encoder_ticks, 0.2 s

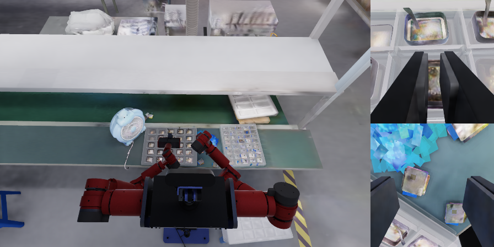R joints 141 -127 57 54 1 -112 -81, 387 -119 69, 7 -4 -100, -78 -62 -3, 53. L joints -92 -113 145 -81 48 75 -56, 492 125 35, 70 -1 -71, -2 -100 0, 9. Camera -99 12 1324, 48 0 -88, 1 -100 0
3648,601,2701,2658,2056,774,1131,53,999,762,3699,1129,2591,2897,1413,9

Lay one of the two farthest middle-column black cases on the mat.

3695,585,2752,2563,2069,820,1238,47,999,762,3700,1129,2591,2897,1413,8
